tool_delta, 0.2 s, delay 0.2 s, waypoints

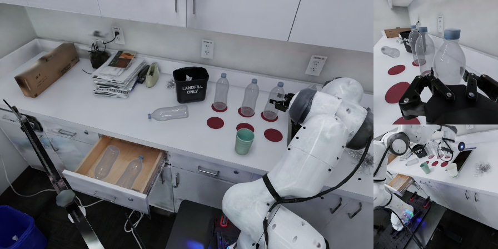R 452 770 976, -67 21 71, 73 1 68, 69. Camera 893, 0 70 71, 100 0 0

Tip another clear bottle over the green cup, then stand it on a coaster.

R497499503502498499461
